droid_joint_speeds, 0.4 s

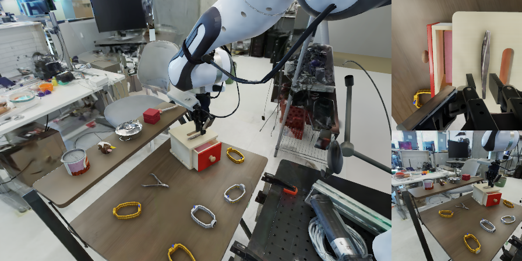R joints 11 43 -30 -102 27 136 76, 617 -186 139, -3 1 -100, 95 -31 -3, 26. Camera 272 421 611, 43 -71 -56, -86 -52 0

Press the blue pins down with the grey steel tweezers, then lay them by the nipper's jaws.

[0.00, 0.01, 0.00, -0.01, 0.00, 0.03, 0.00, 0.71]
